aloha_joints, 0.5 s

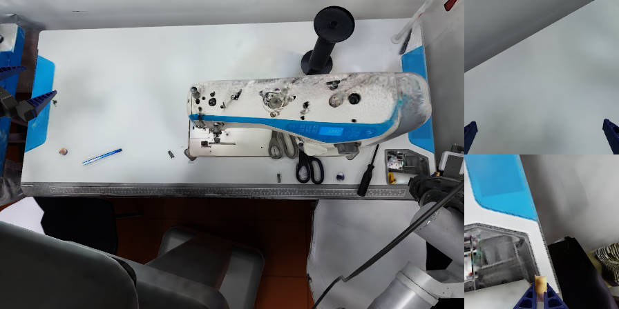R joints -5 -34 -27 -89 -31 61 -115, 390 -572 62, 59 -24 -77, -2 -96 29, 7. L joints 21 41 41 -118 85 64 128, 346 416 220, 77 -30 -57, -37 -93 0, 103. Camera 208 -150 843, 13 12 -98, 26 -96 -8
[0.363, 0.715, 0.715, -2.052, 1.486, 1.113, 2.226, 1.00, -0.095, -0.591, -0.463, -1.549, -0.543, 1.072, -2.015, 0.07]

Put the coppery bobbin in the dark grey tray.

[0.363, 0.715, 0.715, -2.052, 1.486, 1.113, 2.226, 1.00, -0.324, -0.577, -0.622, -1.148, -0.734, 1.054, -2.225, 0.00]
